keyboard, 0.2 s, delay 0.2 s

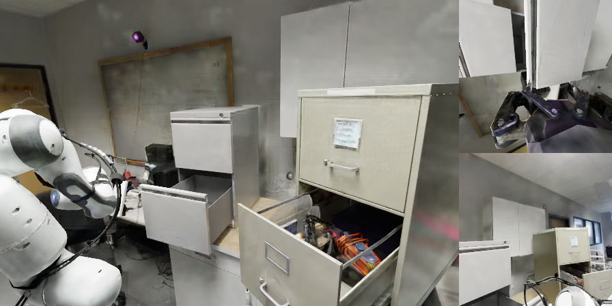R -453 445 981, 38 42 82, -17 91 -38, 88. Camera 768, -1 25 97, 100 4 0

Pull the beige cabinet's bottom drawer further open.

> d10 r17 s6 e3 j2
